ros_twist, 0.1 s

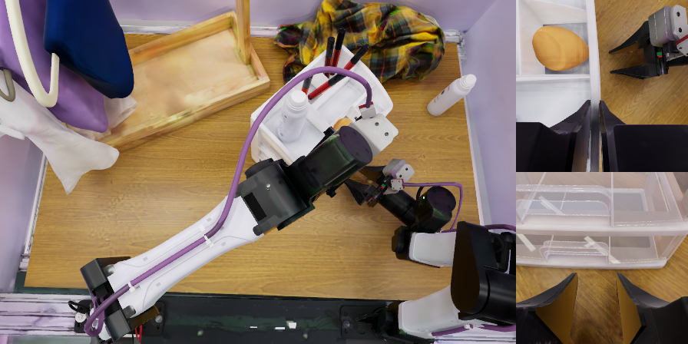R 345 -235 42, 68 72 -14, 73 -68 0, 40. L 320 -153 225, 51 -57 -64, -74 -67 0, 9. Camera 146 -4 826, 24 0 -97, 2 -100 1

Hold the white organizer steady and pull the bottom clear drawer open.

right_twist: {linear: {x: -0.001, y: 0.003, z: 0.000}, angular: {x: 0.00, y: 0.00, z: 0.00}}
right_gripper: {position: 0.041}
left_twist: {linear: {x: 0.039, y: -0.032, z: -0.002}, angular: {x: 0.05, y: 0.01, z: 0.13}}
left_gripper: {position: 0.000}
